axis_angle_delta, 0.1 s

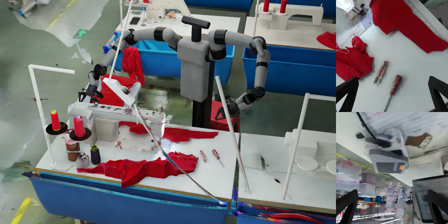R 482 -500 109, 65 -7 -76, 11 99 1, 89. L 275 338 215, 17 -62 -76, -91 19 -37, 89. Camera 2014 1104 1600, -68 -44 -58, -54 84 0

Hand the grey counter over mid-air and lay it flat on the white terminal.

right position: -1.2 -0.5 1.0; rotation: -0.54 0.46 -0.71 0.7; gripper: 9.0
left position: 0.0 0.0 0.0; rotation: 0.22 -0.87 0.44 0.1; gripper: 9.0
